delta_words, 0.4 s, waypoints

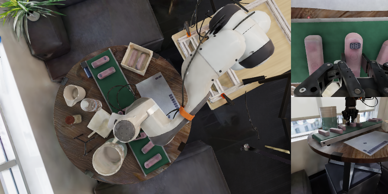R -61 888 -64, 2 100 0, 46 0 -89, 30. Camera 963, 0 100 8, 100 0 0

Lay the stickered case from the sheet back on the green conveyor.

R left 4 down 11 near 3 ccw 1 tipleft 1 close 30
